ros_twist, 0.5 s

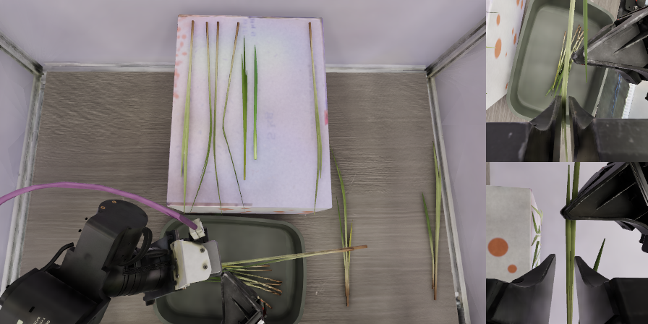R 213 18 276, 67 73 9, -16 2 99, 21. L 236 71 294, 0 -70 -71, -96 -21 20, 6. Camera 298 -5 851, 21 -2 -98, -1 -100 2

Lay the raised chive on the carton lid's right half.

right_twist: {linear: {x: -0.037, y: -0.008, z: 0.033}, angular: {x: 0.12, y: 0.44, z: 0.05}}
right_gripper: {position: 0.022}
left_twist: {linear: {x: 0.001, y: 0.006, z: 0.000}, angular: {x: 0.01, y: -0.25, z: -0.12}}
left_gripper: {position: 0.002}
